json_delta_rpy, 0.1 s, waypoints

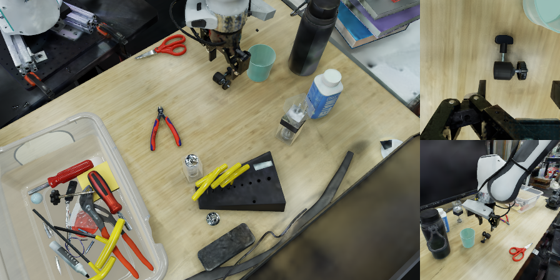R 517 225 77, -1 0 -100, 100 -4 -1, 75. Camera 890 -225 823, -31 33 -89, 73 69 1

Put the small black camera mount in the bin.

{"arm": {"position": {"x": -1.1, "y": 1.6, "z": -33.2}, "rotation": {"roll": 0.1, "pitch": -0.2, "yaw": 0.5}, "grip": 0.87}}
